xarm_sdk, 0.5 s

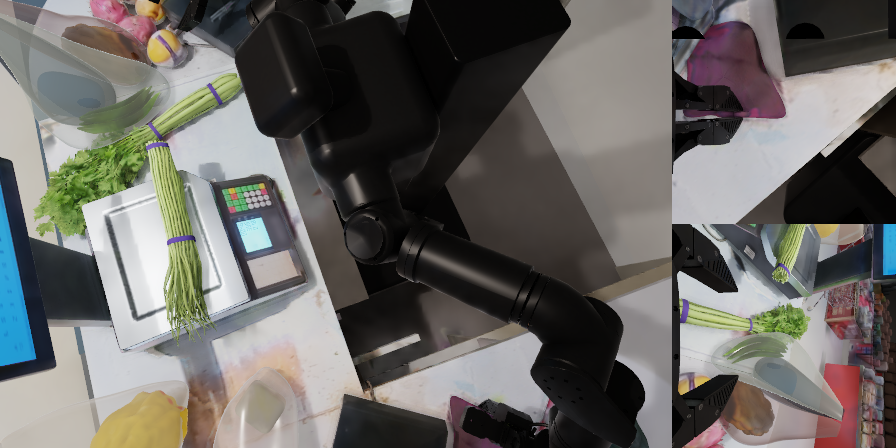R 266 -444 261, 74 34 -58, 40 -92 -3, 108. L -145 657 21, 0 0 -100, -69 -73 0, 9. Camera 118 331 1054, -8 -22 -97, -94 34 0
right.set_servo_cartesian([265.6, -444.1, 261.1, -176.6, -54.7, 20.6])
right.set_gripper_position(850)
left.set_servo_cartesian([-144.7, 657.3, 21.4, 180.0, 0.0, -43.4])
left.set_gripper_position(72)

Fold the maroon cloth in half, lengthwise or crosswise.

left.set_servo_cartesian([-150.0, 648.5, 25.6, 180.1, -0.1, -43.4])
left.set_gripper_position(0)
